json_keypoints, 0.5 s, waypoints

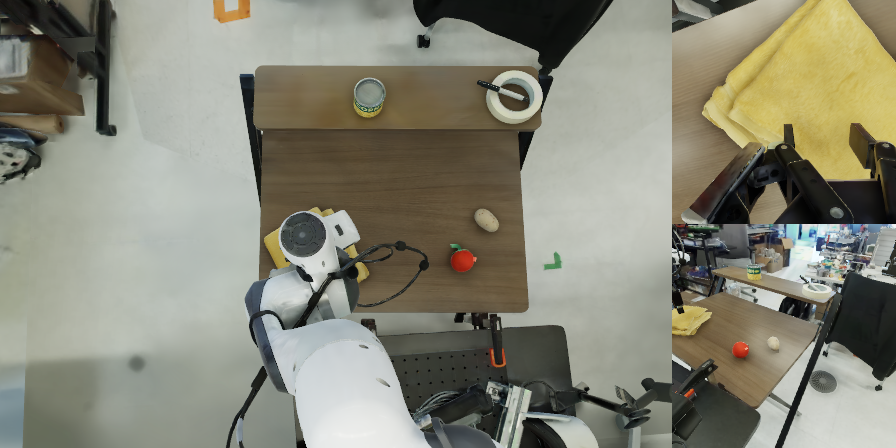R 512 261 65, -1 -2 -100, 32 95 -2, 52. Camera 419 225 1095, 16 -1 -99, -2 -100 0
{"arm": {"points": [513.3, 263.8, 185.0, 500.8, 227.2, 65.8, 523.6, 295.7, 64.3]}}

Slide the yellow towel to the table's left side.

{"arm": {"points": [516.7, 265.6, 165.5, 505.6, 231.4, 45.5, 528.6, 299.7, 45.5]}}
